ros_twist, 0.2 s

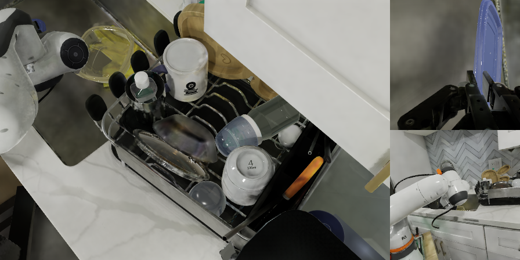R 290 482 -184, -53 58 -62, -19 64 75, 14. Camera 692 -313 780, 3 46 -89, 100 -7 0

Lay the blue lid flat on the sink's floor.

twist: {linear: {x: -0.001, y: 0.005, z: -0.078}, angular: {x: 0.00, y: 0.00, z: 0.00}}
gripper: {position: 0.000}
